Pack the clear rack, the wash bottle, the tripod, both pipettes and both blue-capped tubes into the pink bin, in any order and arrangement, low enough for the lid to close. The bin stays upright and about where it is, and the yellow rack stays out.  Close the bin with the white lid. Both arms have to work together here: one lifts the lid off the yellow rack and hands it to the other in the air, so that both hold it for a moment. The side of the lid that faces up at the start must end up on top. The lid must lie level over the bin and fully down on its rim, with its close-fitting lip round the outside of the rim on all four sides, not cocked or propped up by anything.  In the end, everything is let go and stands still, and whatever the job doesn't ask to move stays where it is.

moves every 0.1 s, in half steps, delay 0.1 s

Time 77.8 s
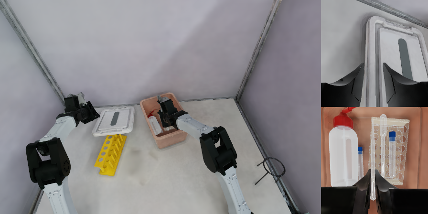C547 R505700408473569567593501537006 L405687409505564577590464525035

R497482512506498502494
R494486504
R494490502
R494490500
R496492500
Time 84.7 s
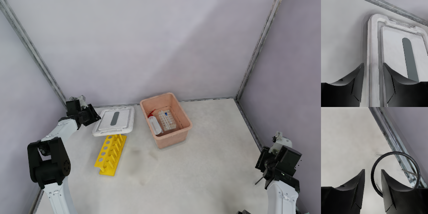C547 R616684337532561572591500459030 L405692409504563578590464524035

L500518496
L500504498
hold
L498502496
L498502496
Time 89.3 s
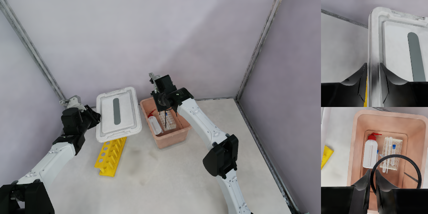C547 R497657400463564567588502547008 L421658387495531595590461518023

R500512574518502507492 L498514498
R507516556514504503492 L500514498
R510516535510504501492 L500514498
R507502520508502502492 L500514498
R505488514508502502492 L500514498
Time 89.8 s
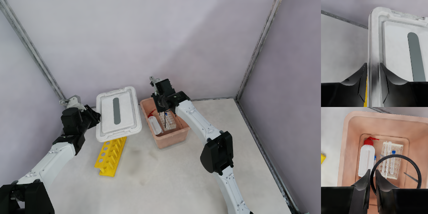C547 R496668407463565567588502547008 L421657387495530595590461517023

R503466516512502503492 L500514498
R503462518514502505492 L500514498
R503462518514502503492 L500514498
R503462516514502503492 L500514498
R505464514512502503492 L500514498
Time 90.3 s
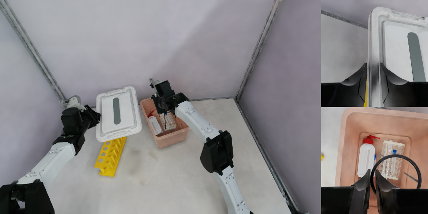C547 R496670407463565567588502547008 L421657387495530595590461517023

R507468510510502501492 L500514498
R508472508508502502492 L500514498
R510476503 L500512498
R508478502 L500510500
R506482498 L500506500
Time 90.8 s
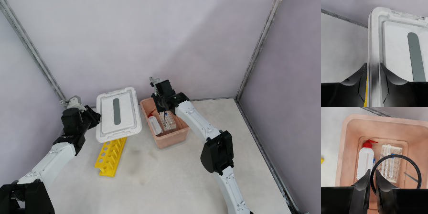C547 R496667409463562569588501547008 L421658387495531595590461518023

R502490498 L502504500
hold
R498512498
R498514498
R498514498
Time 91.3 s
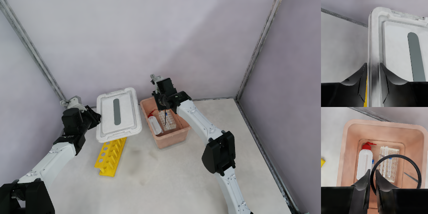C547 R497664409463560571589501546008 L421659387495532595590461518023

R498514498
R498512498
R498512498
R498510498
R498510498
R492512496496488502492
R486512495496474504492
R488522499498474506492
R494528504498480506492
R498534506500490504492
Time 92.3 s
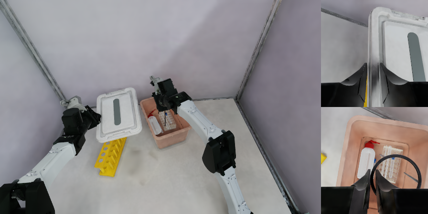C547 R496668408458562566585502552008 L421659387495532595590461518023

R496518506504494506492
R490508509508496508492
R490502507508496508492
R490494507511496509492
R492492506511496509492
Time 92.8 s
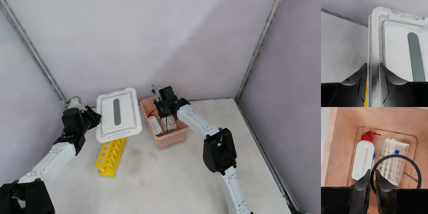C547 R497680408458566563585502553008 L421659387495532595590461518023

R494494502508496508492
R496496498504496506492
R498494498502496504492
R498494496
R498492496
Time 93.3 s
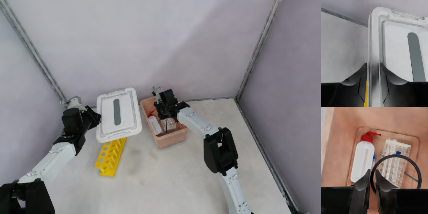C547 R497683408457563565584502554008 L421659387495532595590461518023

R500492496
R500492496
R500494496
R500494496
R498494496
R498494496
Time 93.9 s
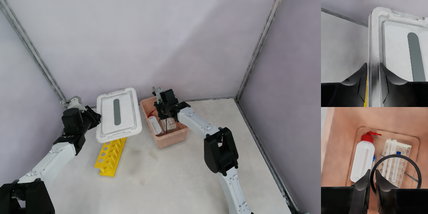C547 R497683408456563564584503555008 L421659387495532595590461518023

R498494496
R500494498
R500494498
R500494500
R500494500
R500494500
R500494500
R500494500
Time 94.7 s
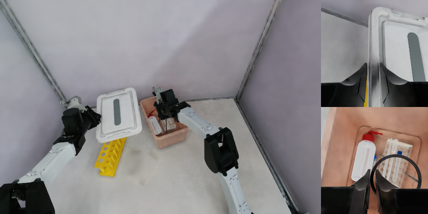C547 R497683408455563563583504555008 L421659387495532595590461518023

R498496500
hold
hold
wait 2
R500500502502502500514
R500500502502502500514
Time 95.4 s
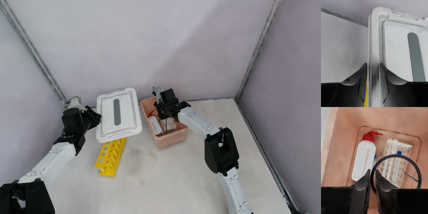C547 R497682408455563563583504555009 L421659387495532595590461518023

R500500502502502500513
R502502504
R502508504
R502512502
R502514500
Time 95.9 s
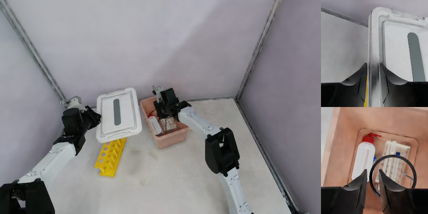C547 R497680408455562565583503555021 L421659387495532595590461518023

R505506490490500497500
R513494479484500493500
R509464477484502493500
R499438478488504495500
R482396499504516508500
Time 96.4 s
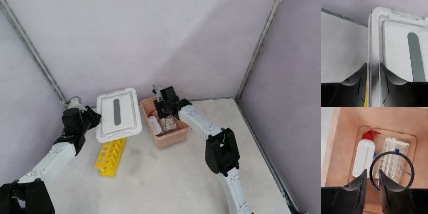C547 R498676407456564563584503555021 L421659387495532595590461518023

R471376518515528519500
R458364506528546536513
R450354495537560552513
R436390464535562556509
R423388446540562560500
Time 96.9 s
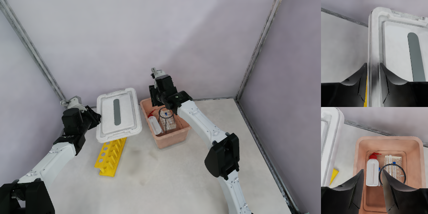C547 R492650408462546580592509538034 L421659387495532595591461518023

R411420443533546548500
R407462447524534537500
R428502468511520519500
R451532483500510506500
R474536500498506500500
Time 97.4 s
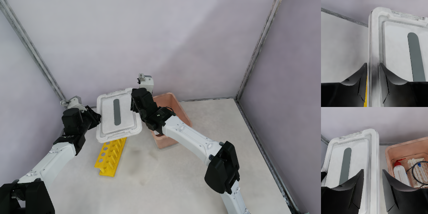C547 R473638393469524592594525525034 L421659387495532595591461518023

R489542513496506498500
R491542515496504496500
R491544515496504496500
R491544513496504494500
R489544513496502494500
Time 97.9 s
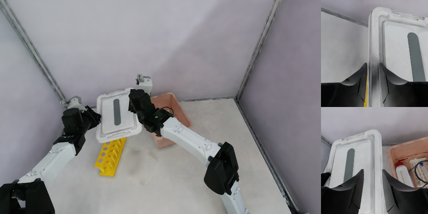C547 R472637393471522593594527523034 L421659387495532595591461518023

R491544511494502494500
R494528508
R498504502
R502484498
R504478498
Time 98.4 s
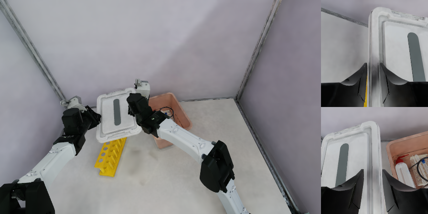C547 R471645395472526592595524521034 L421659387495532595591461518023

R504482498
R504488498
R504492496
R504492496
R502492498
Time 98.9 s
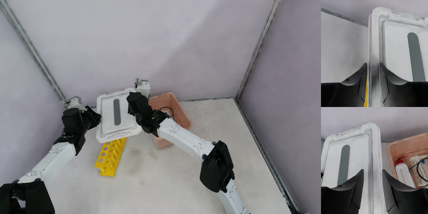C547 R471644394472526593595525521034 L421659387495532595591461518023

R502490498
R502490498
R502490498
R497494510504496506500
R489500521509494510500
R492518527507494510500
R496542534504494508500
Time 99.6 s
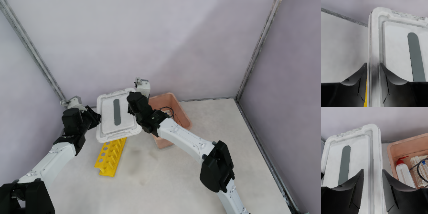C547 R470643395472524593594526522034 L421659387495532595591461518023

R500566528500496500500
R501576522498496496500
R495566512496494496500
R490560509496494496500
R490548509496494496500
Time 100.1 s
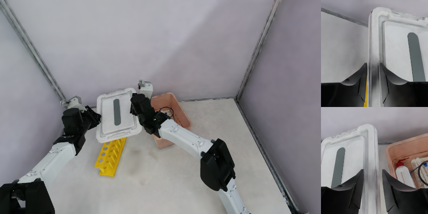C547 R472648398471523593594528522034 L421659387495532595591461518023

R492546508498496496500
R494548508496496496500
R494548508496496496500
R494548508496496494500
R494548508496496494500
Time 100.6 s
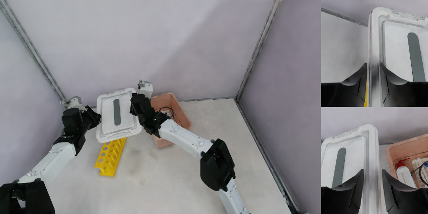C547 R471648398471522593593528522034 L421659387495532595591461518023

R494546508496496494500
R494540506496496494500
R494530502
R498512500
hold
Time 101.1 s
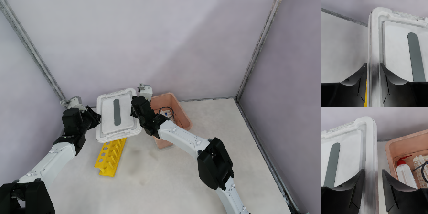C547 R471654399470525592593527523034 L421659387495532595591462518023

R500496498
R502496498
R502496498
R502496500
R502496498
R502496498
R502496498
hold
R502496500
R502496498500502500465
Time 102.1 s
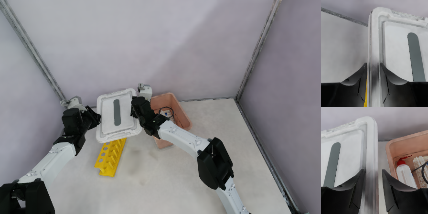C547 R471654399469525592593526524034 L421660387495532594591462518023

R502496498500502500465
R502498500500502500475
R502498500500502500475
R502498500500502500475
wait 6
L498498500500498500514
L498498500500498500507
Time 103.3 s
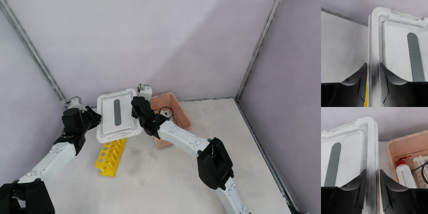C547 R471654399470525592594526524024 L421660387495532595591462518023

L498498500500498500506
R494490500 L496504498
R490482503504496508490 L496508496494500504500
R490480503506496508490 L498508496494500502500
R490480503506496508490 L498508496
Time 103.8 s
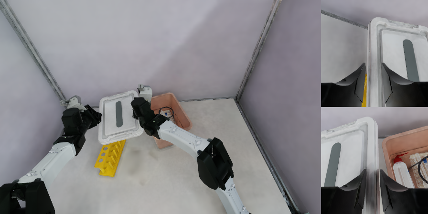C547 R472657399472528592595523522024 L421658387495530595590460517029

R490482503506496508490 L508494496492506504500
R492484502504498508490 L516478495490514507500
R494490500502498506490 L527434490505534518500
R496496498 L537400484521554525500
R502494500502492504490 L531422452534576538500
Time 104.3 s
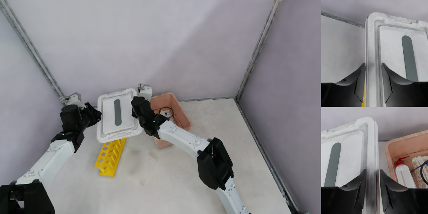C547 R471654400470525592594526523024 L423654387500531595592463512029

R508490502502486508490 L520446427543588546500
R547494509500480508490 L499484414541586546500
R587480517499480510490 L495518412533582544500
R624462525501480514490 L498528430524570537500
R636444530503480518490 L499530440520558529500
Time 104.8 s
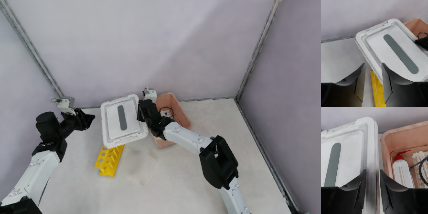C547 R478663400463530588592527529024 L420647376533517593594485469029

R632446528505478520490 L499520456515540519500
R624462523503476518490 L496518466511526513500
R615480519501476516490 L501512478506518508500
R611494518499478512490 L505510484504512504500
R605498518501482510490 L507510488502510502500
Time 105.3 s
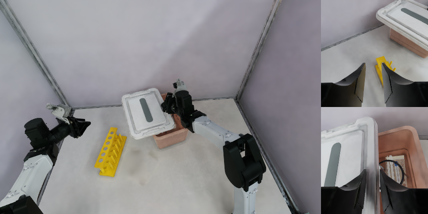C547 R505660408457528586587536533024 L417649371546515587589496454029

R599496516503484510490 L507510488500508500500
R583494513504488508490 L505512488500506500500
R569492510504492506490 L505512488498506500500
R544490505504494504490 L503512490
R528492500502496502490 L502506494
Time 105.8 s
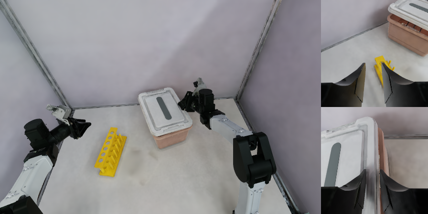C547 R529664415453527584585541534024 L417649370549514586587497451029

R512492497 L502506496
R506494494 L502506498
R502494494 L502506498
R502494494 L500504498
R504494494 L500504500
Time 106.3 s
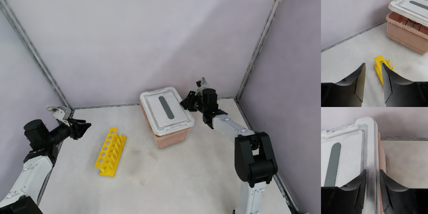C547 R531664415452526584584542535024 L418650369550514585586498450029

R504494496
R504494496
R504494496
R502494496
R500496496
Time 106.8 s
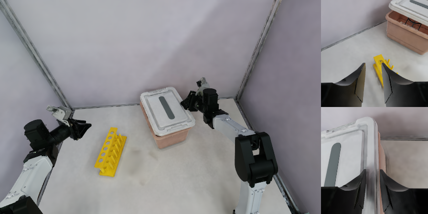C547 R531664415452526584584542535024 L418650369550515585586497450029

R500498496
hold
R500506498
R500508498
R500508498
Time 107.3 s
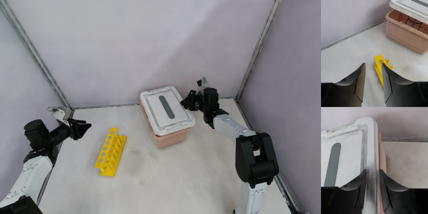C547 R531662415451525584584542536024 L418650369550515585586497450029

R500506498
R500504500
hold
hold
hold
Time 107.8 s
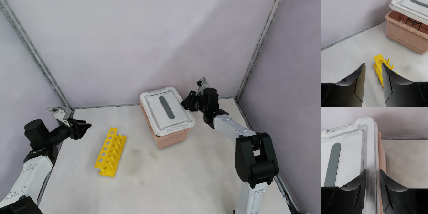C547 R531663414451527583584542535024 L418650369550515585586497450029

hold
R500506502504502500490
R502512504506502502490
R502522504
R502524506506502502490
R502518508506502502490
R501520510
R501522512504502500490
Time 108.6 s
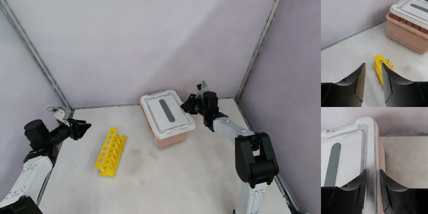C547 R531668413451527583584542535024 L417650369550515585587497450029

R499524512
R497524514500504500490
R493524514
R489526517
R487526519
